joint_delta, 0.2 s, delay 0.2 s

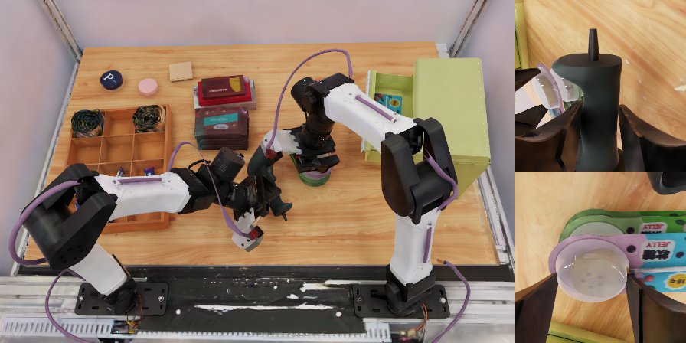R joints 28 111 87 -65 -11 -82, 321 -134 76, -7 19 -98, 93 36 0, 65. L joints -48 92 42 0 30 109, 226 -26 66, 1 -76 -65, -21 64 -74, 35. Camera -187 -27 936, 48 3 -88, 1 -100 -3

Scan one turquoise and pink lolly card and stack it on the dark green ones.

R499508484527500501485 L505498476519516499465
